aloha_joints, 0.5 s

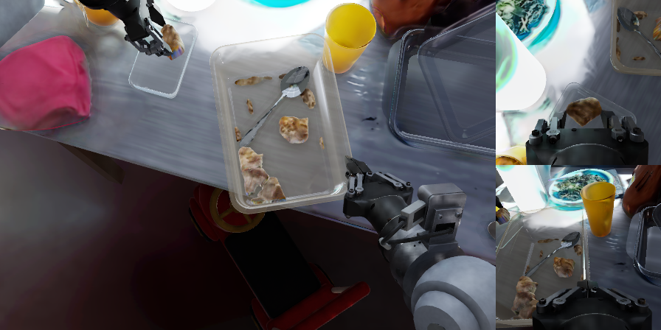R joints 1 37 -52 106 99 -27 26, 570 -88 81, 60 40 -70, 42 -90 -16, 2. L joints 139 69 -60 -44 -84 23 51, 684 230 71, 13 -24 -96, -86 -51 1, 52. Camera 359 -2 811, 22 7 -97, 28 -96 0
[2.424, 1.198, -1.041, -0.776, -1.463, 0.393, 0.897, 0.58, 0.023, 0.651, -0.901, 1.843, 1.730, -0.474, 0.446, 0.02]

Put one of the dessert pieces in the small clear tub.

[2.456, 1.203, -1.041, -0.756, -1.470, 0.377, 0.885, 0.54, 0.023, 0.651, -0.901, 1.843, 1.730, -0.474, 0.446, 0.00]
